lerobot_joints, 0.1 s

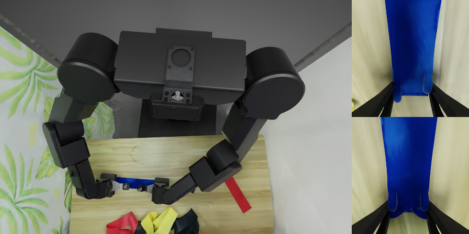R joints -24 34 44 -64 8 63 35, 460 -301 14, -1 -2 -100, 100 1 -1, 48. L joints 30 2 -60 51 11 -39 -67, 457 -47 16, -1 2 -100, -100 -1 1, 48. Torso joints 0. Base. Camera 293 6 1028, -19 -2 -98, -8 100 0
{"right_j1.pos": -23.8, "right_j2.pos": 33.7, "right_j3.pos": 43.6, "right_j4.pos": -63.8, "right_j5.pos": 7.7, "right_j6.pos": 62.6, "right_j7.pos": 35.4, "right_grip.pos": 48, "left_j1.pos": 30.2, "left_j2.pos": 2.4, "left_j3.pos": -60.3, "left_j4.pos": 50.9, "left_j5.pos": 11.2, "left_j6.pos": -39.0, "left_j7.pos": -66.7, "left_grip.pos": 48, "t1.pos": 0.0, "forward.pos": 0.0, "left.pos": 0.0, "turn_left.pos": 0.0}

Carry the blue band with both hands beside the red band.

{"right_j1.pos": -22.8, "right_j2.pos": 34.5, "right_j3.pos": 38.4, "right_j4.pos": -69.3, "right_j5.pos": -2.9, "right_j6.pos": 65.7, "right_j7.pos": 49.2, "right_grip.pos": 5, "left_j1.pos": 30.1, "left_j2.pos": 0.8, "left_j3.pos": -58.4, "left_j4.pos": 57.5, "left_j5.pos": 15.5, "left_j6.pos": -41.3, "left_j7.pos": -74.2, "left_grip.pos": 5, "t1.pos": 0.0, "forward.pos": -0.1, "left.pos": 0.0, "turn_left.pos": 0.0}
